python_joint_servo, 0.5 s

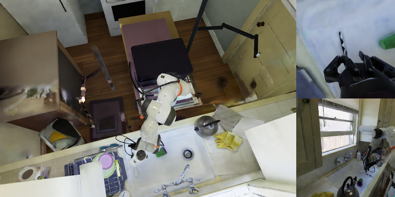R joints -37 46 -3 -119 -13 168 -15, 421 -362 -63, -3 -10 -100, 21 97 -10, 52. Camera 508 -296 1552, -35 7 -93, 20 98 0
arm.servo_j([-0.648, 0.795, -0.055, -2.080, -0.226, 2.932, -0.268])
arm.gripper.move(0.052)

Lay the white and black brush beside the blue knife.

arm.servo_j([-0.620, 0.913, -0.092, -1.950, -0.289, 2.971, -0.337])
